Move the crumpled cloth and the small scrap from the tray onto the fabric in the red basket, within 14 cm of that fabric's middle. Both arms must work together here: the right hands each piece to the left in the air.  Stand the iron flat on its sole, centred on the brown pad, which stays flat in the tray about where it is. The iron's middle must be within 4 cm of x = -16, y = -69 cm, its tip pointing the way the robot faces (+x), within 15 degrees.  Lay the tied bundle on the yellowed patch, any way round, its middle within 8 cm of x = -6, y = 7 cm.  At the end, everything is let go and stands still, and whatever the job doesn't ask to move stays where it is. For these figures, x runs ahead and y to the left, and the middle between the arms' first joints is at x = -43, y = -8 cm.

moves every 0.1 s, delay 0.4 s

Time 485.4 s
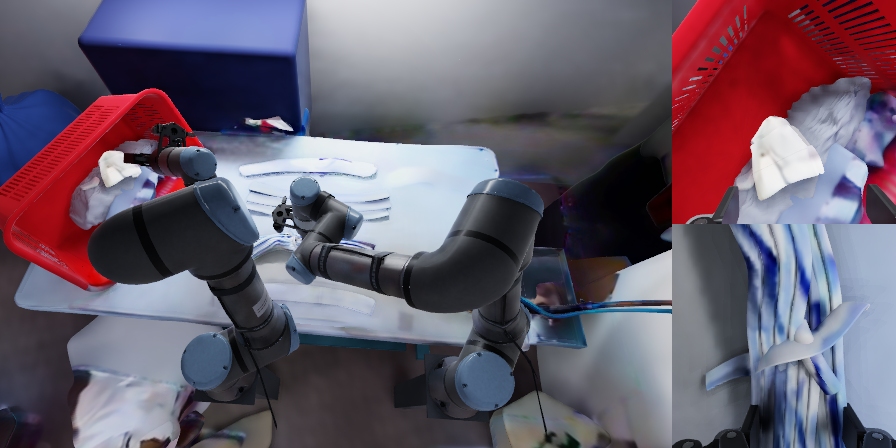C563 R484768368500600500516500599057 L364717411425552541566566537087

hold
hold
R500499500500500500530
R500499500501500500530
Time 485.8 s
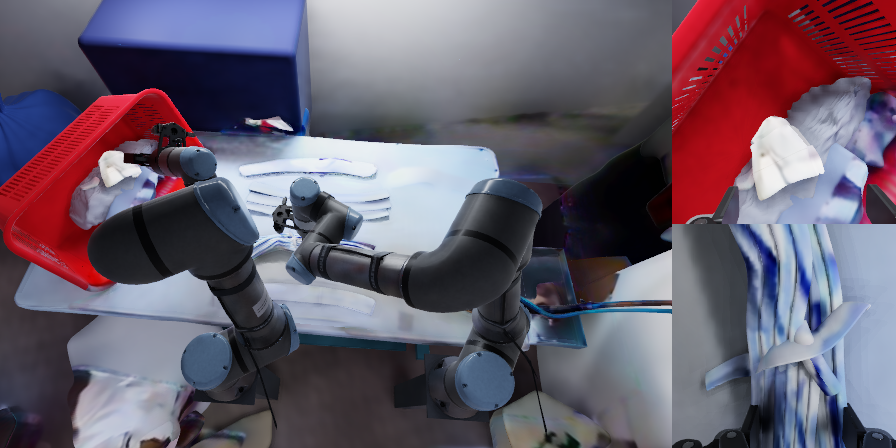C563 R484769368500600500516500599057 L364717411425552541566566537087

R500499500501500501530
R499499500501500501530
R499493500500500501527
R499487500500500501512
R499466500500500500484
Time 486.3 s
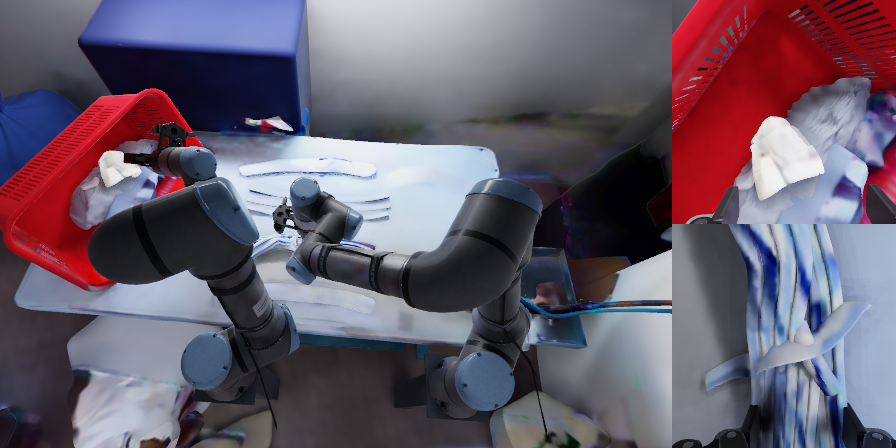C563 R485769368501600499516500599057 L364717411425552541566566537087

R499446500500500500484
R499428500500500500471
R499417500500500500473
R499434500500500500479
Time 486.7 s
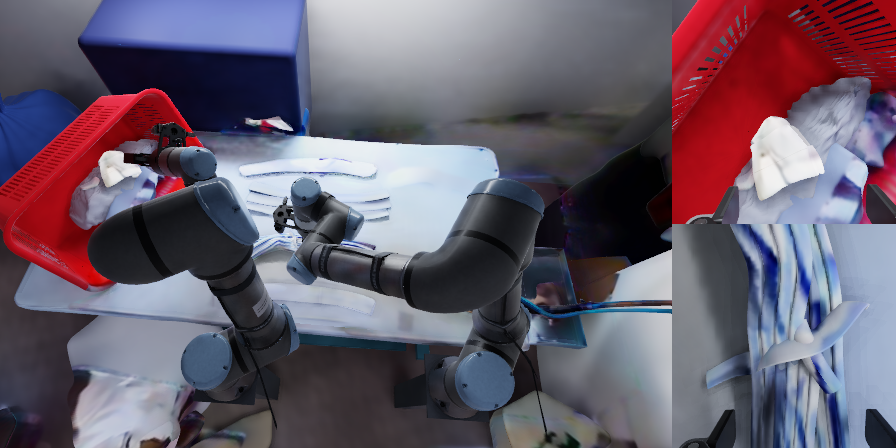C563 R485768368500600500516500599087 L364717411425552541566566537087

R499453500500500500487
R500473500500501500491
R499486500
R499493500
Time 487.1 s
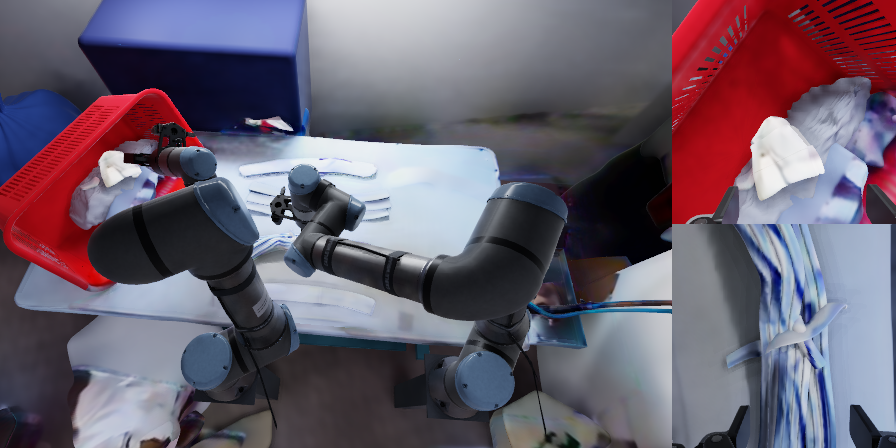C563 R485753368500600500516500599068 L364717411425552541566566537087

R499496500
R499498500
hold
hold
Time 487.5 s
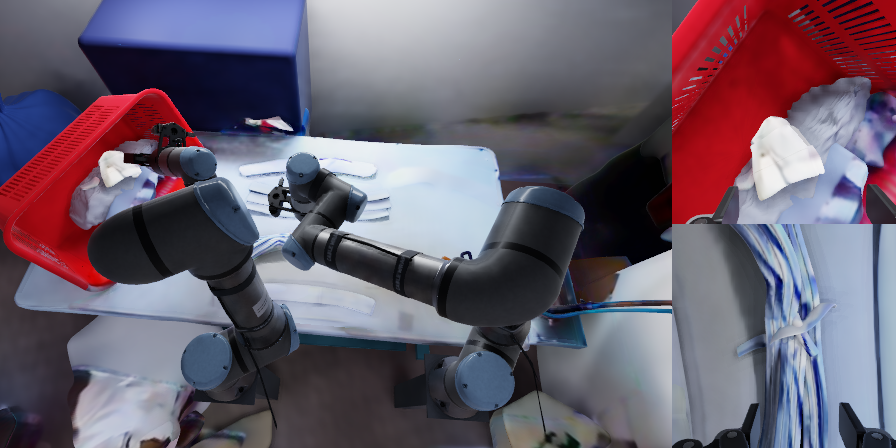C563 R485745368500600500516500599057 L364717411425552541566566537087

hold
hold
R510498502
R536489507500502500500
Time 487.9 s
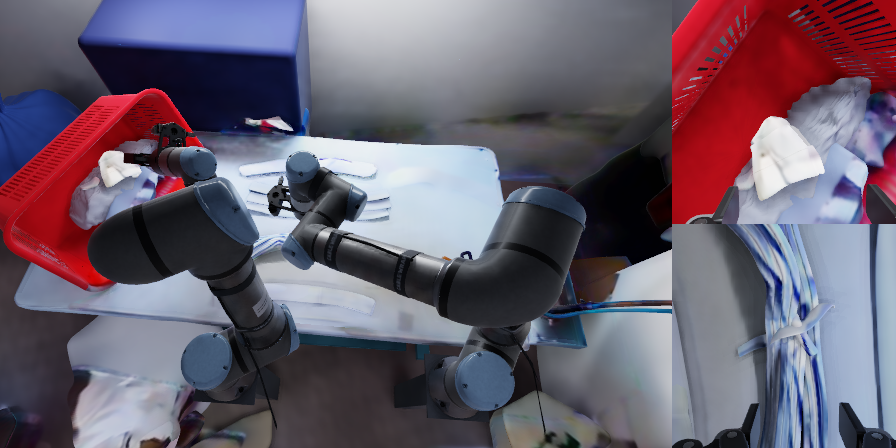C563 R485744368500600500517500599057 L364717411425552541566566537087

R577478512500505500500
R624468513500508500500
R611472510500507500500
R642469501500509500500
R609478497500507500500
R640477483500510500500
R607484483500507500500
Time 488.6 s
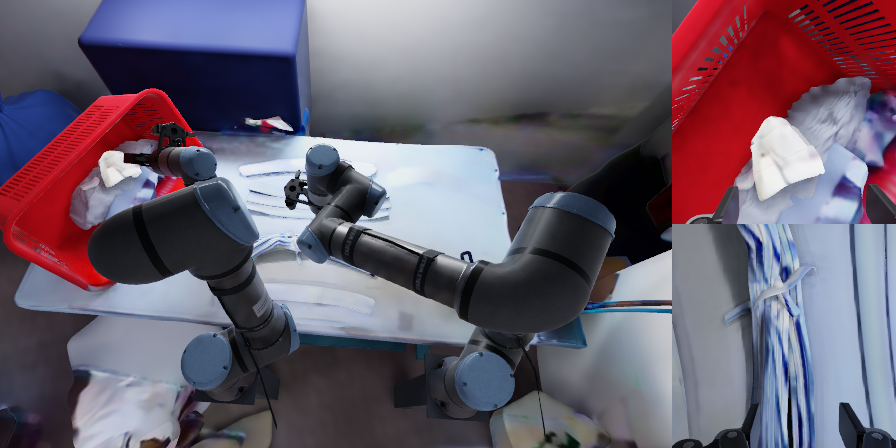C563 R500739371500600500520500598057 L364717411425552541566566537087

R637485466499510500500
R605490470499508500500
R629493451499510500500
R597497459500508500500
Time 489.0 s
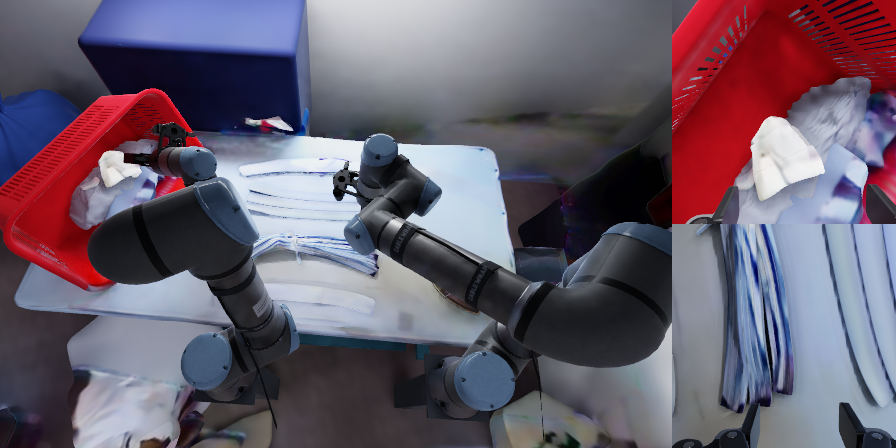C563 R530732371500600500527500596057 L364717411425552541566566537087

R613502441500510499500
R617508426500511499500
R594509437500509499500
R590513430500509500500
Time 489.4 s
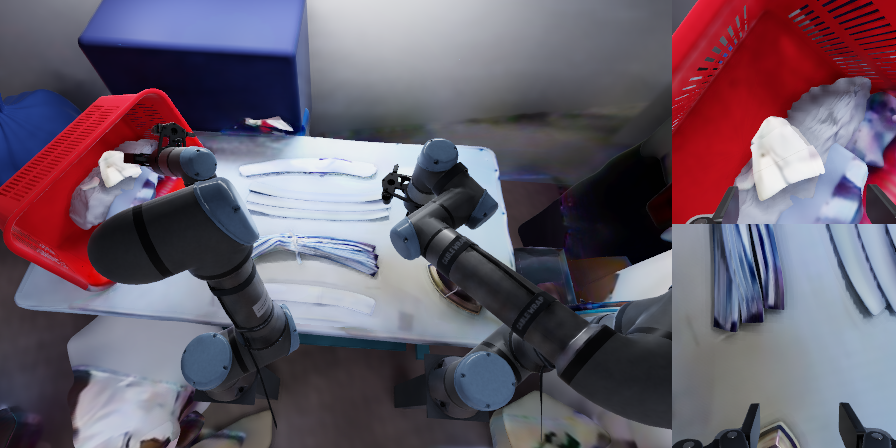C563 R559729364500600500535500594057 L364717411425552541566566537087

R575516434499508500500
R559515443499507500500
R540512459499505500500
R524509474
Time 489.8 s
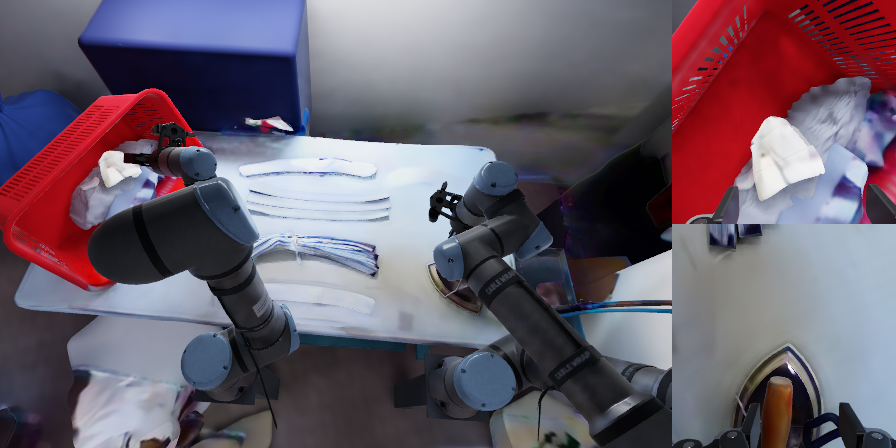C563 R585729349500600500542500591057 L364717411425552541566566537087

R512505485
R506503492
R503502496
R502502497
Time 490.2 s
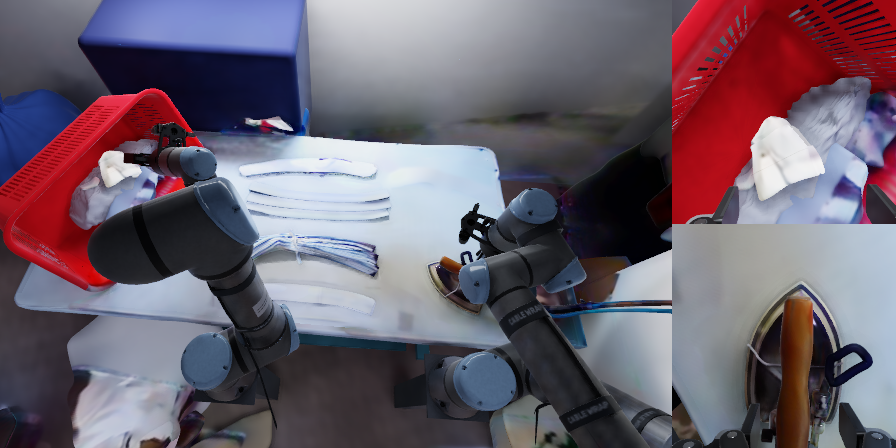C563 R600732336500600500548500588057 L364717411425552541566566537087

R501502498
hold
hold
hold
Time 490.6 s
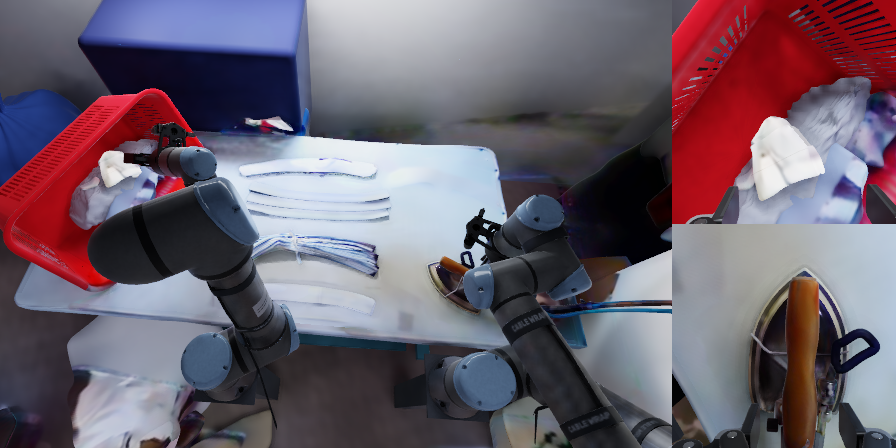C563 R602733334500600500549500587057 L364717411425552541566566537087

hold
hold
R499509503
R499532507500502500500
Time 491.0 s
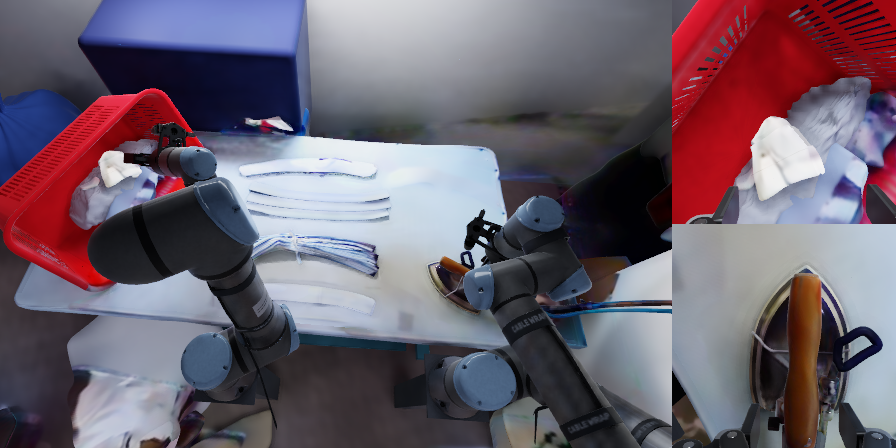C563 R602733333500600500549500587057 L364717411425552541566566537087

R500553508500503500500
R501558506500504500500
R501547504500504500500
R501531501
R501517500
R501508500
R501504500
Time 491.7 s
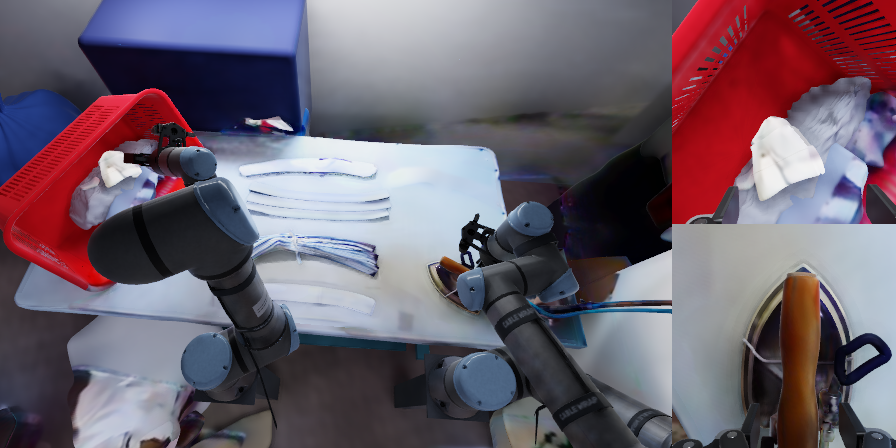C563 R602743335500600500550500587057 L364717411425552541566566537087

hold
hold
hold
hold
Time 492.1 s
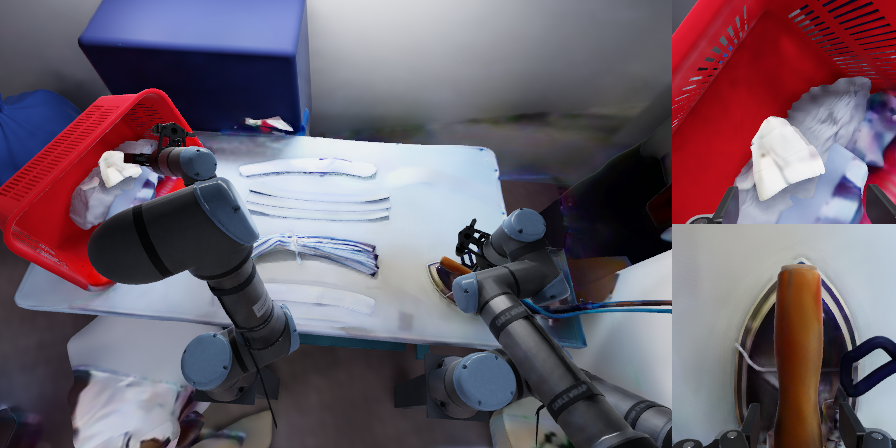C563 R602749335500600500551500586057 L364717411425552541566566537087

hold
R499499500500500500460
R499499500500500500460
R499499500500500500460
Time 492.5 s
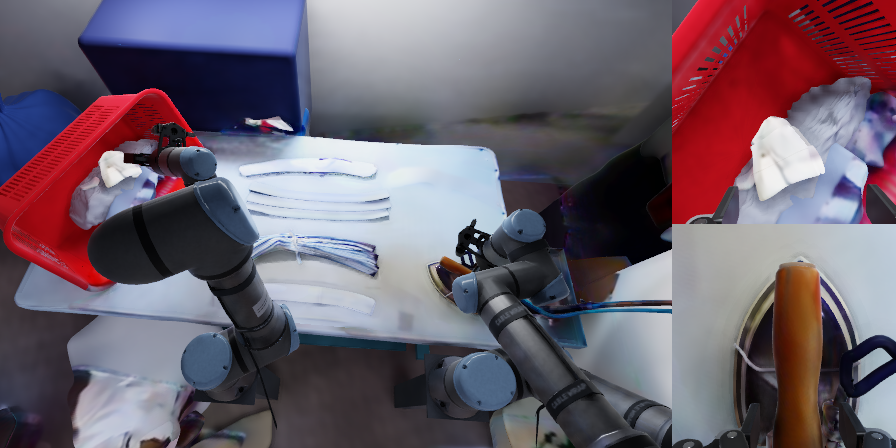C563 R603749335500600500552500585057 L364717411425552541566566537087

hold
R500499501501500500460
R500499501501500500466
R500499501501500500472
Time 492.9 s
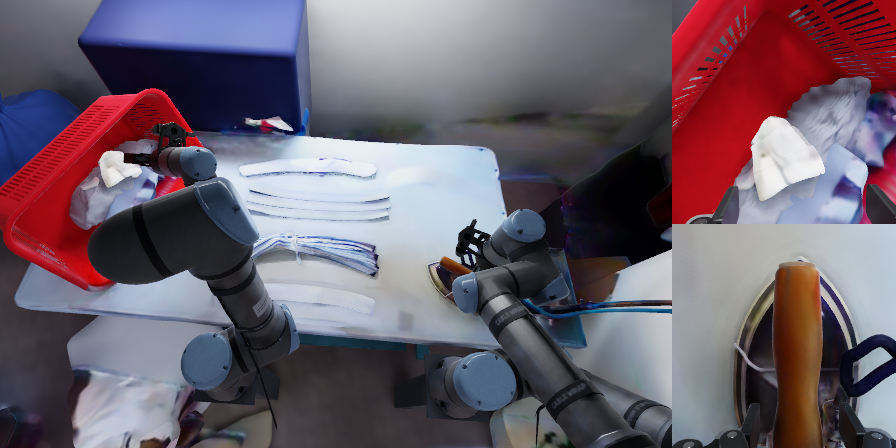C563 R603749335500600500552500585053 L364717411425552541566566537087

R500499501501500500472
R500494501500500500472
R500488501
R500476500
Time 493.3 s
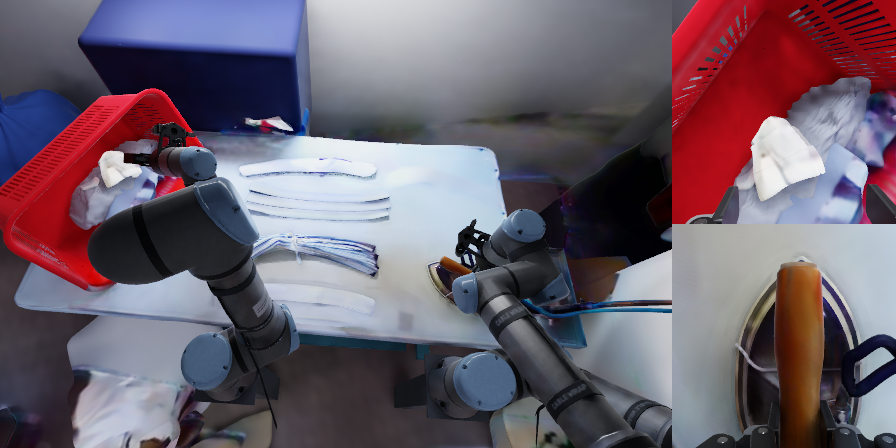C563 R602749335500600500552500585028 L364717411425552541566566537087

R500466501
R500458500
R500454500
R500463500
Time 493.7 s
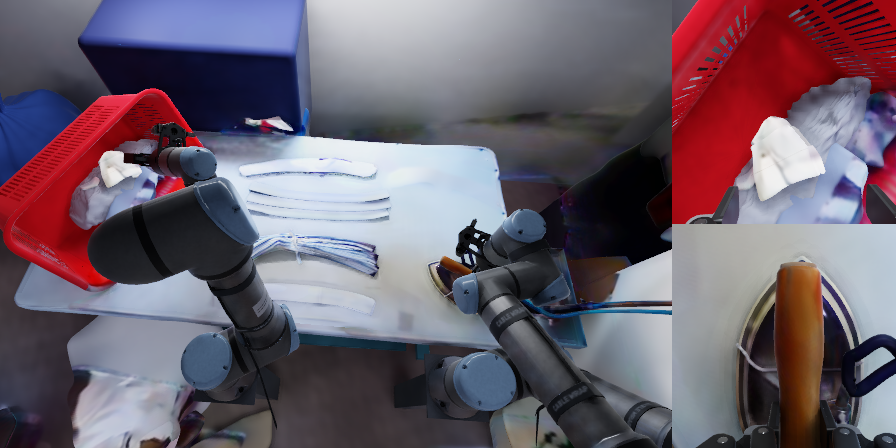C563 R602748335500600500552500585028 L364717411425552541566566537087

R500474500
R500485500
R500492500
R500496500
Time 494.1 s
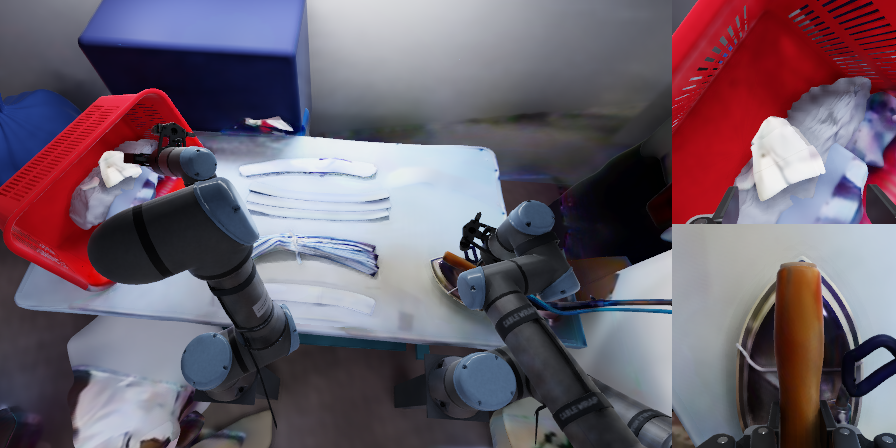C563 R602739335500600500552500585028 L364717411425552541566566537087

R500498500
hold
hold
hold
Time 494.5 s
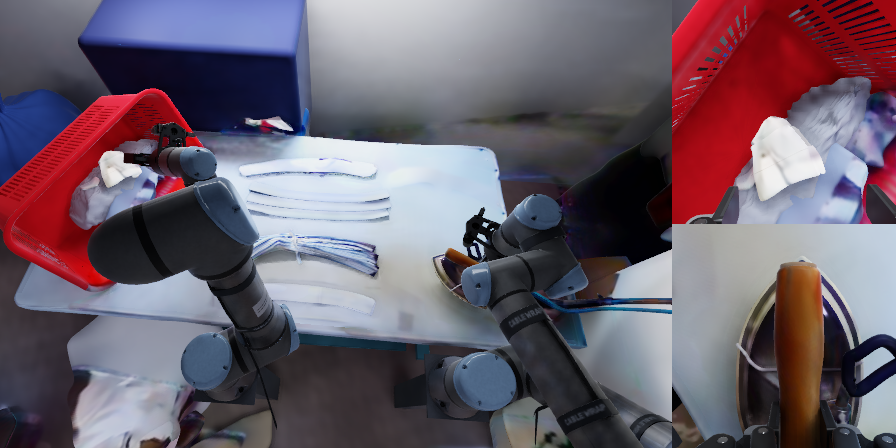C563 R602734335500600500552500585028 L364717411425552541566566537087

hold
R504502501500501500490
R514502503500507500490
R530504506500514500490
R549506507500524500490
R569508506500533500490
R587511502500541500490
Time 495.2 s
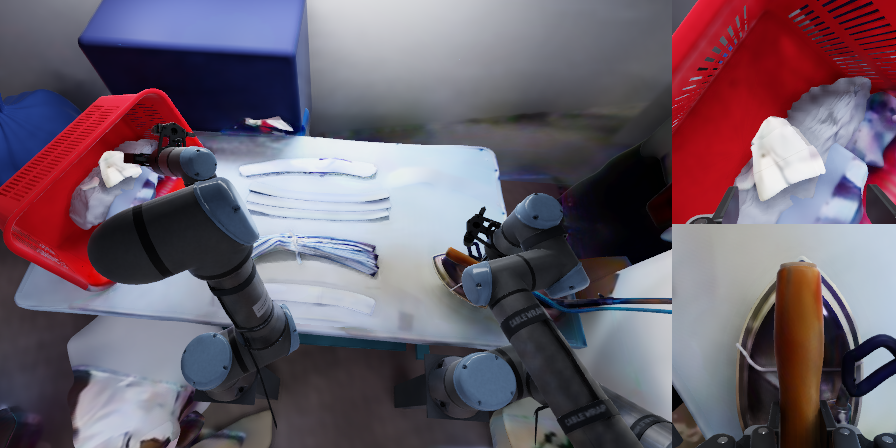C563 R603734335500600500553500585028 L364717411425552541566566537087

R602514494500546500490
R611517484500549500490
R615519473500550500490
R612520464500548500490
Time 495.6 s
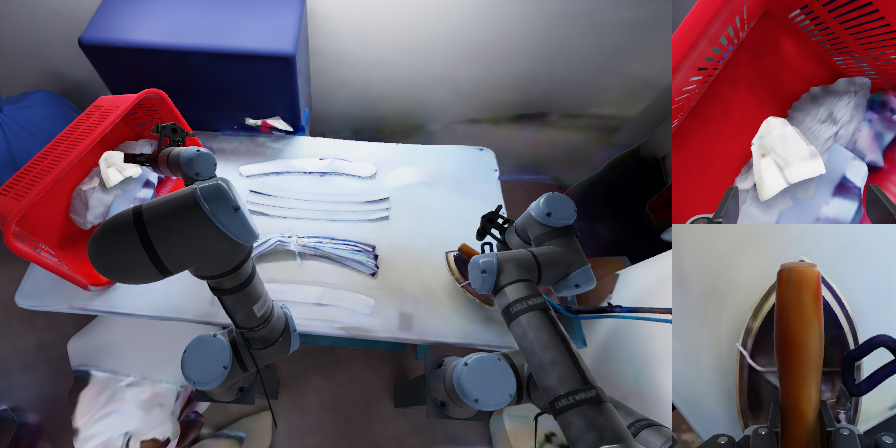C563 R613735337500600500566500575028 L364717411425552541566566537087

R603520458500544500490
R587518458500537500490
R565514465500528500490
R542510476500518500490
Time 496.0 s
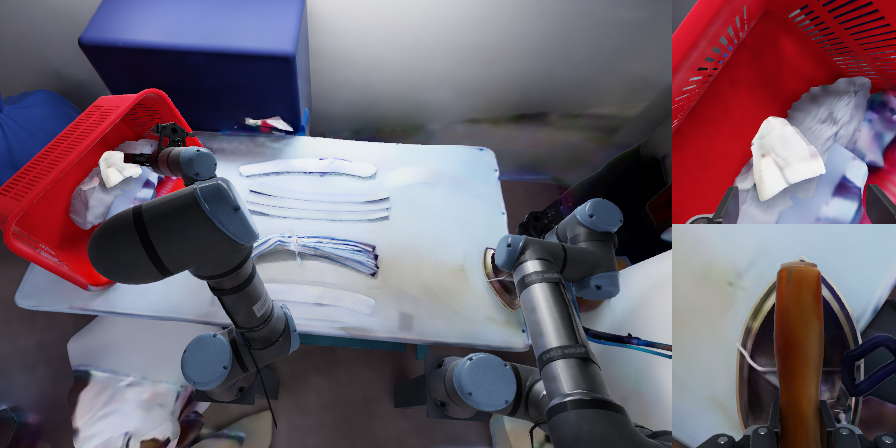C563 R638739334500600500590500543028 L364717411425552541566566537087

R524506485500511500490
R512503492500505500490
R505501497
R502500499
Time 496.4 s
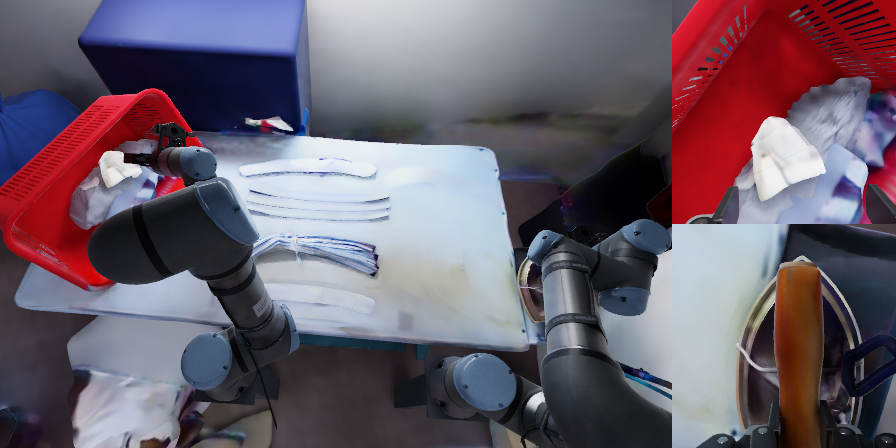C563 R660743325500600500599500513028 L364717411425552541566566537087

hold
hold
hold
hold
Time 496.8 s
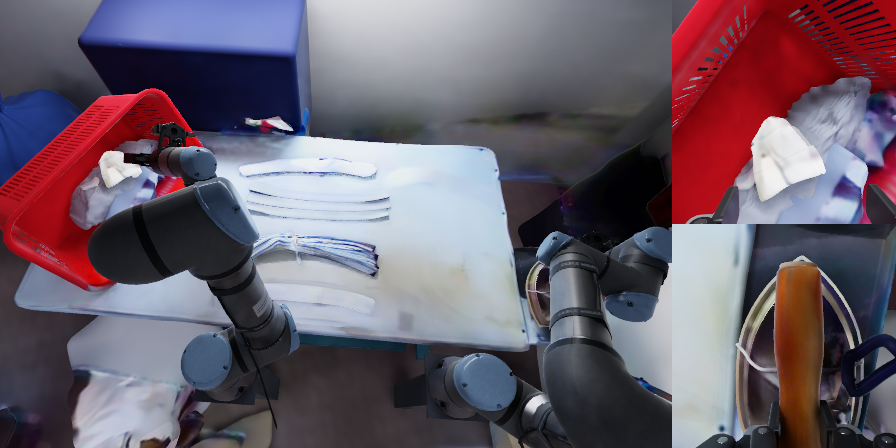C563 R664744323500600500600500506028 L364717411425552541566566537087

hold
hold
hold
hold
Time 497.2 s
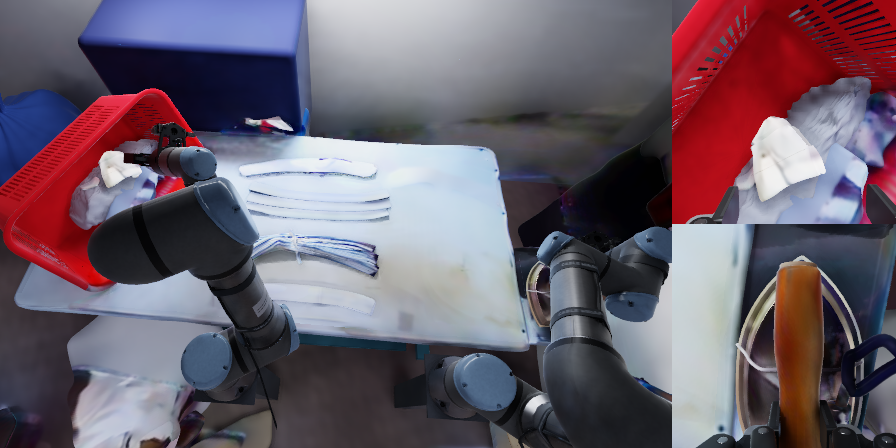C563 R665744323500600500600500506028 L364717411425552541566566537087

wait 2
R500501500
R500502500
R500503499
R500504499
R500505499
R500506499
R500506499
R500506499
R500505499
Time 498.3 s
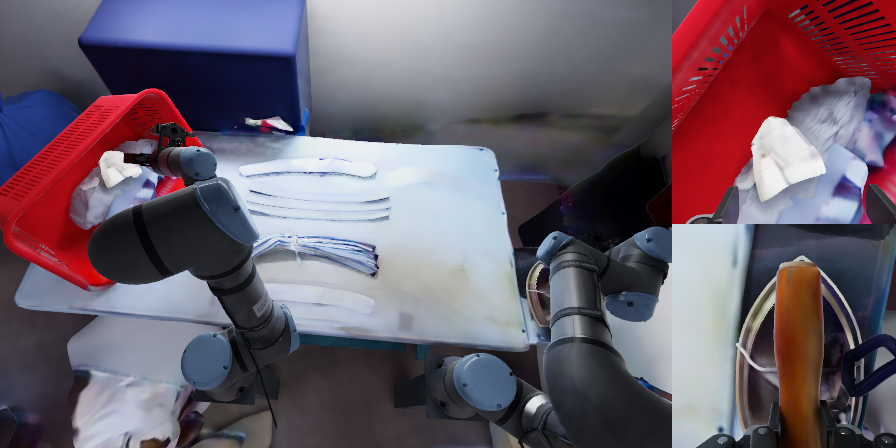C563 R665744323500600500600500506028 L364717411425552541566566537087

R500505499
R500505499
R500505499
R500506499
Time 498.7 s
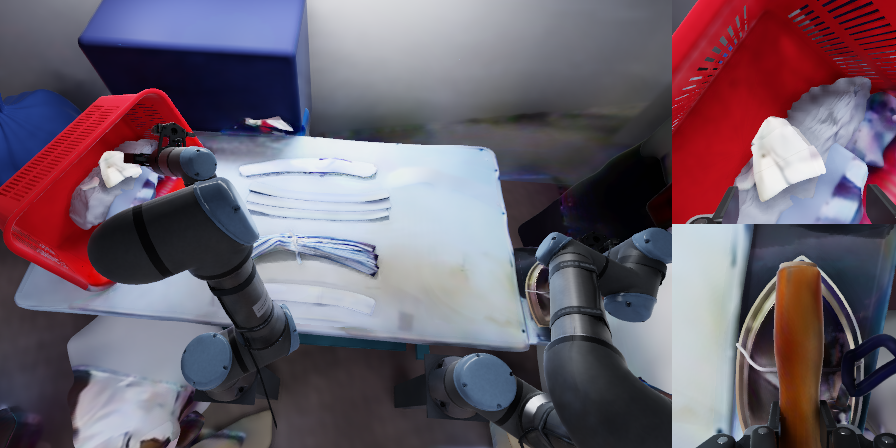C563 R665745323500600500600500506028 L364717411425552541566566537087

R500506499
R500506499
R500505499
R500505499
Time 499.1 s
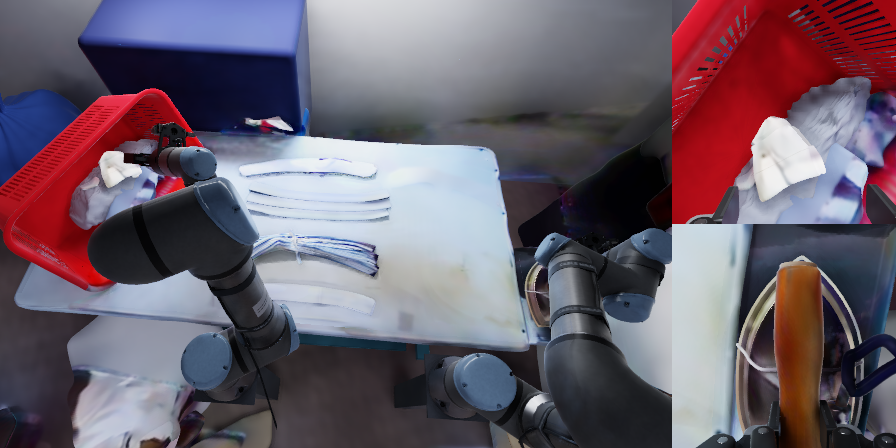C563 R665746323500600500600500506028 L364717411425552541566566537087

R500505499
R500505498
R499505498
R499505498
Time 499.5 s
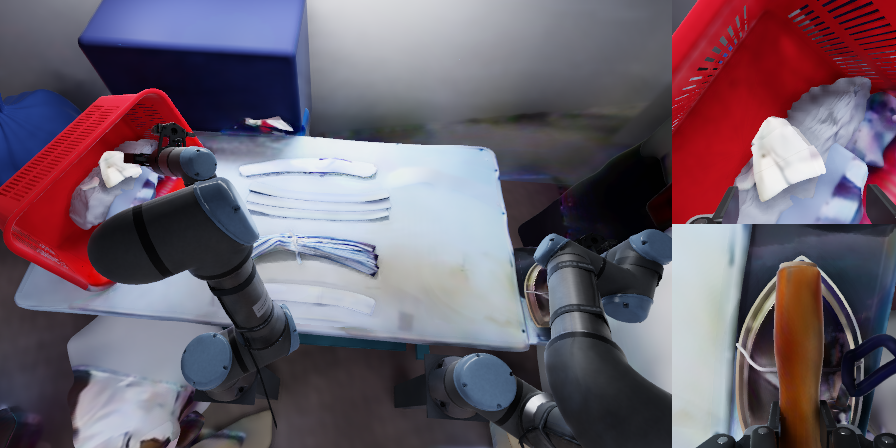C563 R665747323500600500600500506028 L364717411425552541566566537087

R500505499
R500505499
R500505499
R500505499
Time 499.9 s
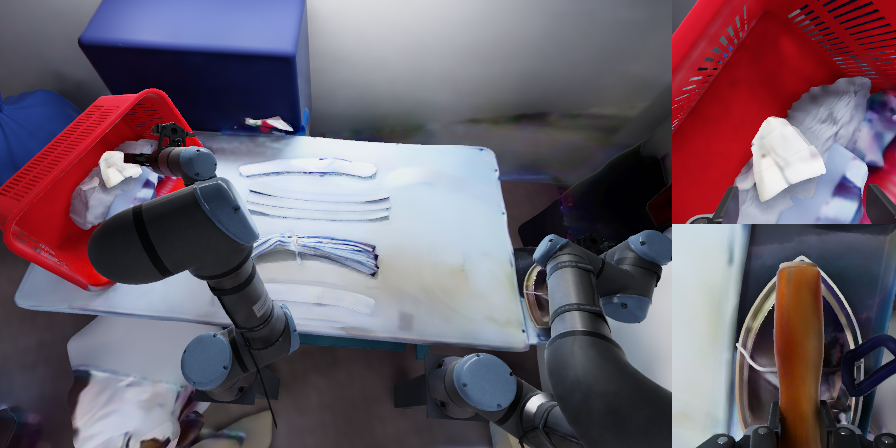C563 R665748323500600500600500506028 L364717411425552541566566537087

R500504499
R500504499
R500504499
R500500500
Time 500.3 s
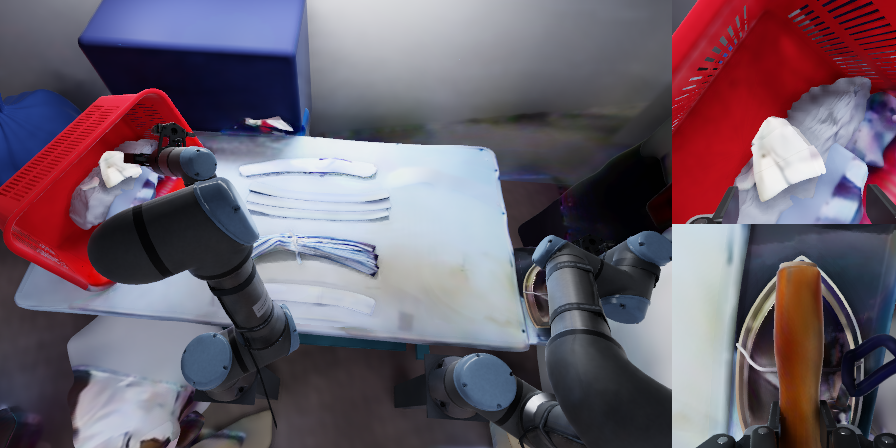C563 R665749323500600500600500506028 L364717411425552541566566537087

hold
hold
hold
R500500500500500500529
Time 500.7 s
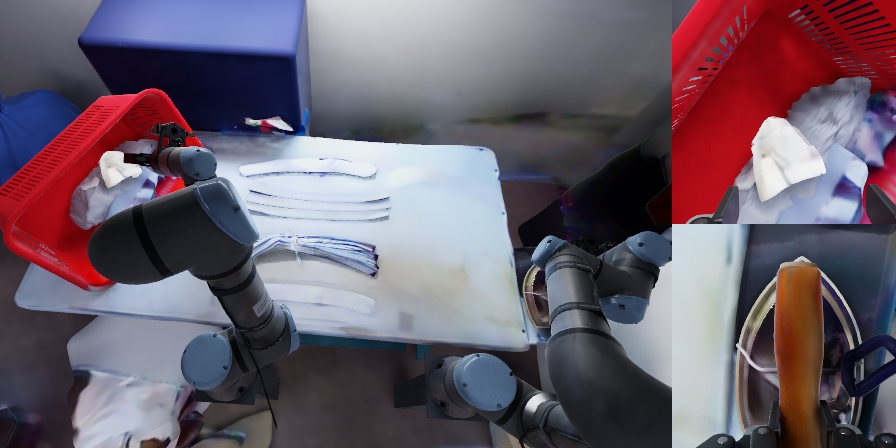C563 R665750323500600500600500506028 L364717411425552541566566537087

R500500500500500500529
R500500500500500500529
R500500500500500500529
R500494500500500500528
R500489499500500500514
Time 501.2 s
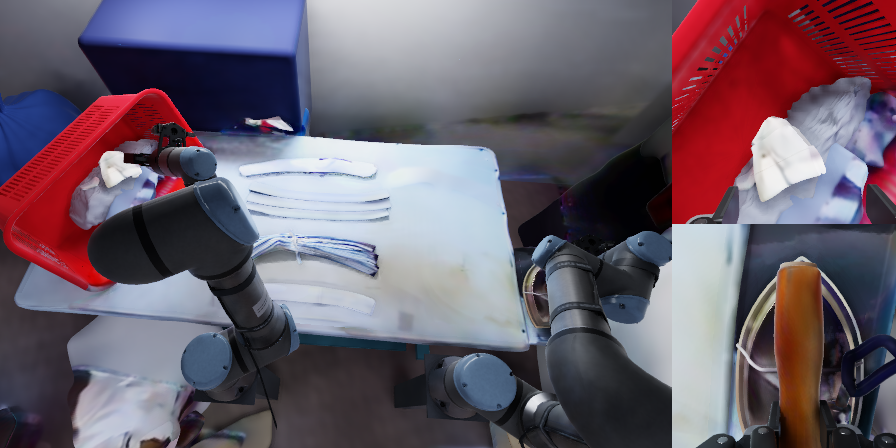C563 R665750323500600500600500506028 L364717411425552541566566537087

R500472499
R500458499
R500445499
R499437499
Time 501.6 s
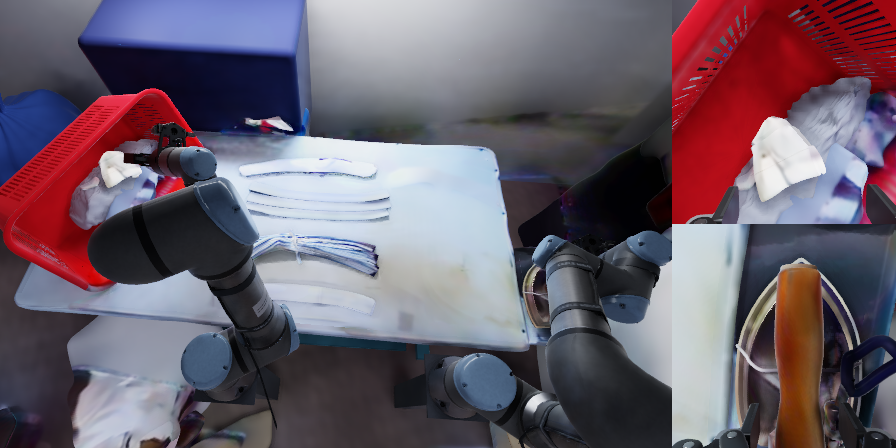C563 R665749323500600500600500506057 L364717411425552541566566537087

R499450499
R499465499
R499481499
R500491499
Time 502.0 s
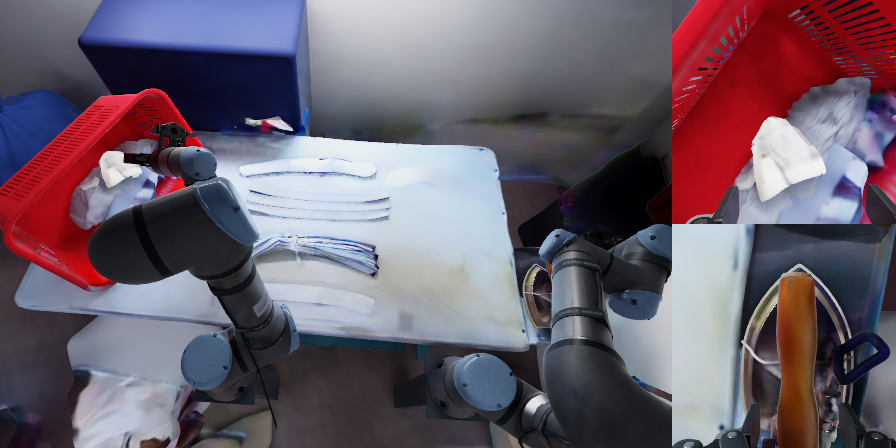C563 R665740323500600500600500506057 L364717411425552541566566537087

R500497499
hold
R500503500
R500504500
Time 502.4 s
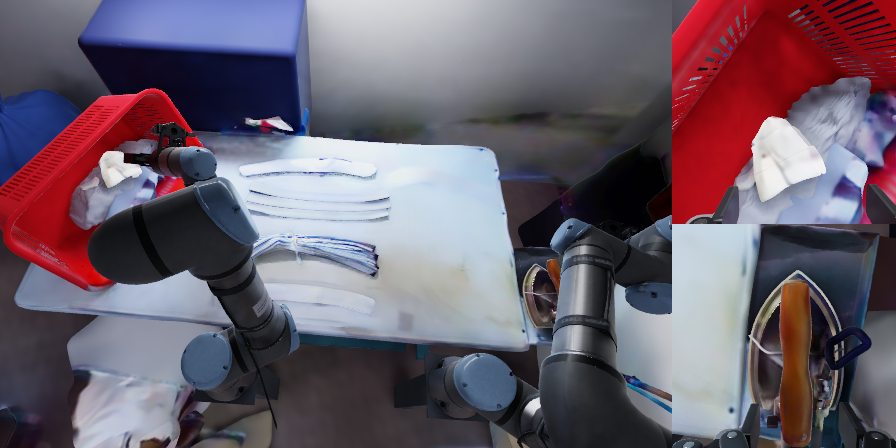C563 R665730323500600500600500506057 L364717411425552541566566537087

R500504500
R500504500
R500504499
R500502500
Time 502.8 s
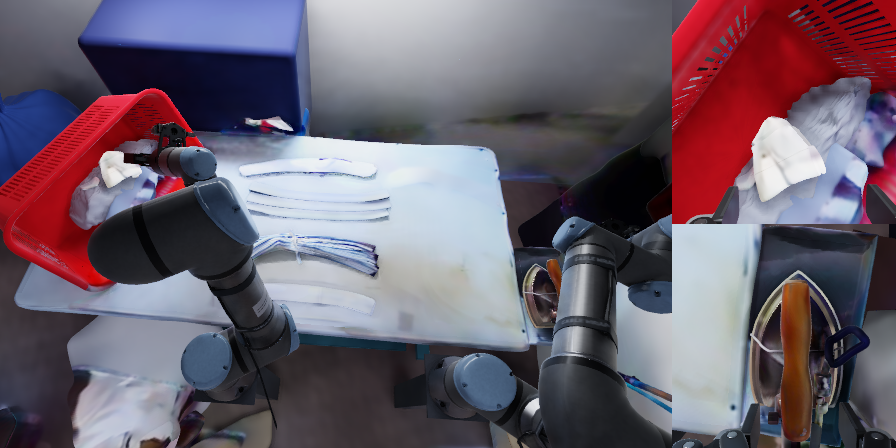C563 R665729323500600500600500506057 L364717411425552541566566537087

hold
hold
hold
hold
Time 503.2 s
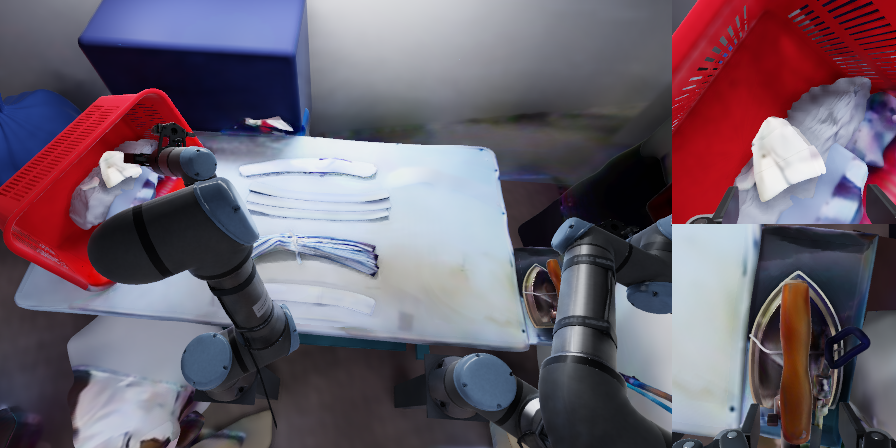C563 R665730323500600500600500506057 L364717411425552541566566537087

hold
hold
hold
hold
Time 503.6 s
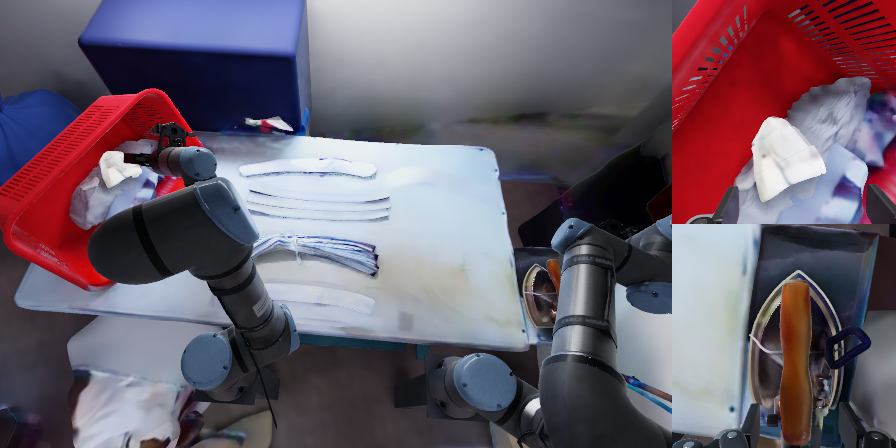C563 R665730323500600500600500506057 L364717411425552541566566537087

hold
hold
hold
hold
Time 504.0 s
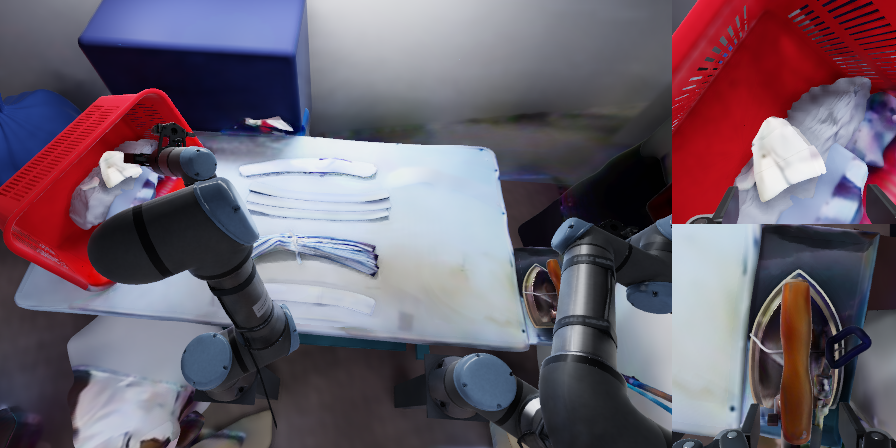C563 R665730323500600500600500506057 L364717411425552541566566537087

hold
hold
hold
hold
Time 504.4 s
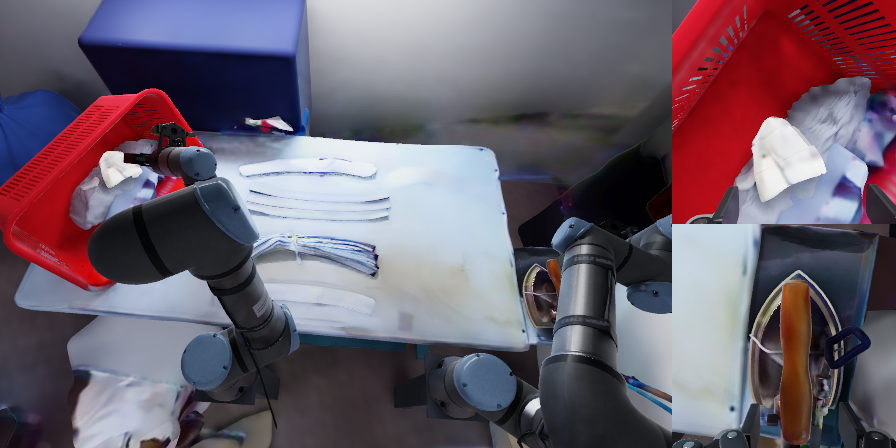C563 R665730323500600500600500506057 L364717411425552541566566537087

done
